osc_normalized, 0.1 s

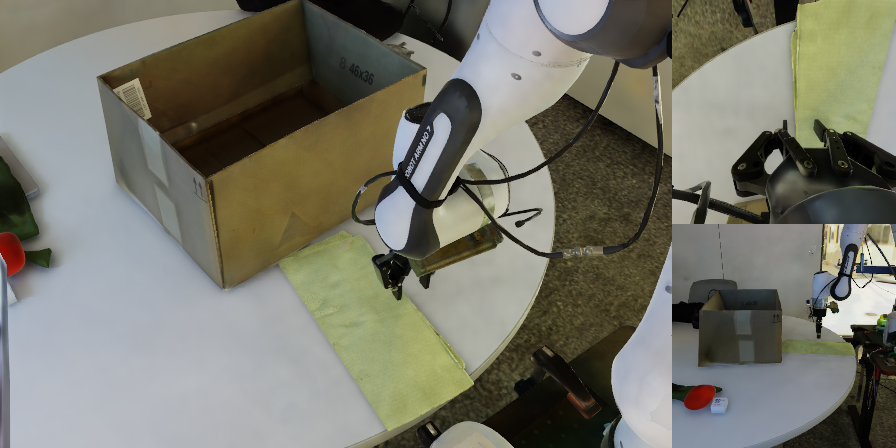R 439 -5 44, -1 1 -100, 10 99 1, 50. Camera -90 466 881, 61 -37 -70, -53 -85 0

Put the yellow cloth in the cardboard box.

[0.000, 0.000, 0.000, 0.000, 0.000, 0.000, -0.14]
